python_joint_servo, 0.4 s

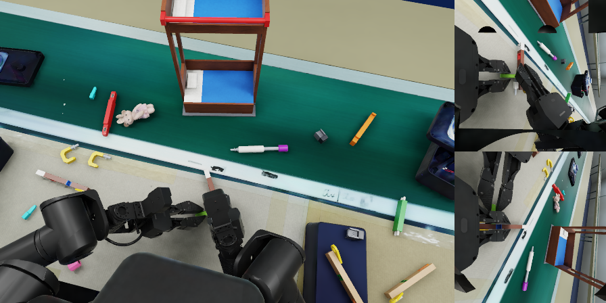R joints 5 -14 37 -138 -36 73 -36, 330 43 32, 58 37 -72, 54 -84 1, 14. L joints 22 53 -14 -146 28 50 -13, 276 78 23, 37 -59 -72, -84 -54 1, 16. Camera 126 -43 881, 38 10 -92, 25 -97 0
right.servo_j([0.090, -0.243, 0.650, -2.406, -0.635, 1.274, -0.624])
right.gripper.move(0.014)
left.servo_j([0.391, 0.926, -0.240, -2.544, 0.482, 0.880, -0.228])
left.gripper.move(0.016)

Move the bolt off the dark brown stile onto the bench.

right.gripper.move(0.000)
left.servo_j([0.401, 0.924, -0.243, -2.547, 0.484, 0.874, -0.229])
left.gripper.move(0.000)
